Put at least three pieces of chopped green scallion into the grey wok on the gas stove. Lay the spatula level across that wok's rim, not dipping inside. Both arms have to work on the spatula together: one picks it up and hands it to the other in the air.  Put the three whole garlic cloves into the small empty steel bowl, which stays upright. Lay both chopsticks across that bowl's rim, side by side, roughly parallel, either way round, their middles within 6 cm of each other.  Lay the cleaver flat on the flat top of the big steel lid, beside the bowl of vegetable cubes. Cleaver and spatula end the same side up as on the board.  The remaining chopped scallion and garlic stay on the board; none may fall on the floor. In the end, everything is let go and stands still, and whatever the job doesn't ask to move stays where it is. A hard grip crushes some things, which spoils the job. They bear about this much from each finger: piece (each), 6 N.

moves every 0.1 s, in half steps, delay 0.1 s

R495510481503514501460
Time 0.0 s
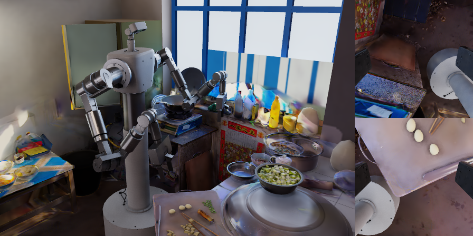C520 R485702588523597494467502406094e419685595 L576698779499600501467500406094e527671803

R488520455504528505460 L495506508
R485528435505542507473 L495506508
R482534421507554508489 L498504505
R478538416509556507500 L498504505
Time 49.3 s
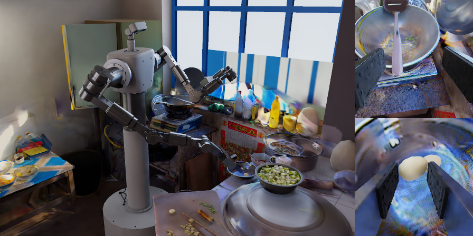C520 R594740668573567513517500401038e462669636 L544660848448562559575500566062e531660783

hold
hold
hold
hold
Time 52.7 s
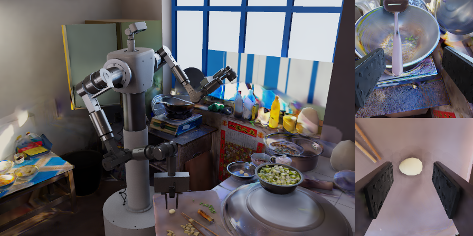C520 R491737571500600499400500495042e428685608 L544660848448562559575500566062e531660783

R503534503
R501526502
R500512500
hold
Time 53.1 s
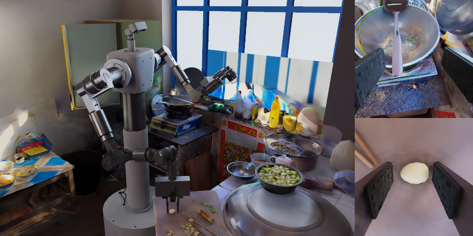C520 R492743571500600499400500495042e428686609 L544660848448562559575500566062e531660783

hold
hold
R500500500500500500486
R500500500500500500486
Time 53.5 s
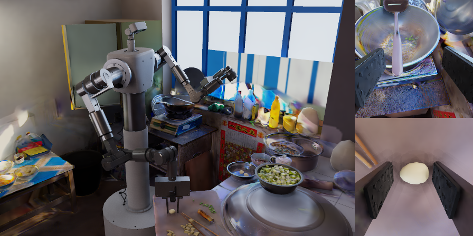C520 R492743571500600499400500495033e428686609 L544660848448562559575500566062e531660783

R500500500500500500495
hold
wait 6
R501472502
R503442503
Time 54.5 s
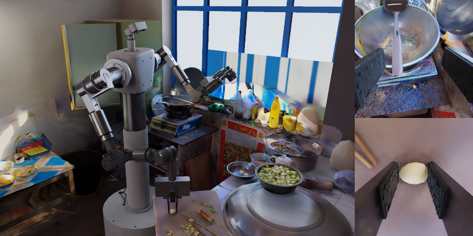C520 R491741572500600500400500495030e428686609 L544660848448562559575500566062e531660783

R536434527495482491500
R566438553488466485500
R584446572485460482500
R593454579484456478500
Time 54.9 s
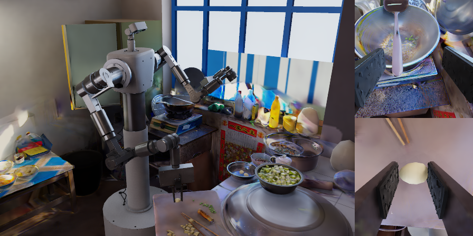C520 R503728581510599493403507475030e432685612 L544660848448562559575500566062e531660783

R599470583484454478500
R602484586484454478500
R605490589484454478500
R603492590484454480500
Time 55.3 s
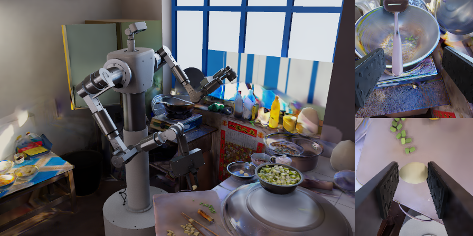C520 R525723599530594487420517442030e435685620 L544660848448562559575500566062e531660783

R603492590484454478500
R602494588484454478500
R602494588484454478500
R604492587484454478500
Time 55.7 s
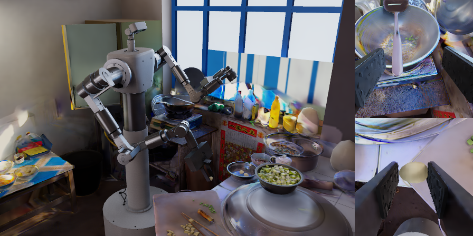C520 R548722618549586490449519416030e438684624 L544660848448562559575500566062e531660783

R605490589484454478500
R605490589484456478500
R596498588484456480500
R593502585484458480500
